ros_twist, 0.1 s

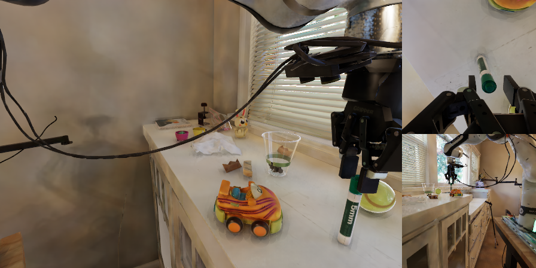R 542 -428 117, -1 -1 -100, 74 67 -1, 40. Camera 194 -461 263, 66 70 -28, 73 -69 -1

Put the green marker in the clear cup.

twist: {linear: {x: 0.000, y: 0.000, z: 0.000}, angular: {x: 0.00, y: 0.00, z: 0.00}}
gripper: {position: 0.040}
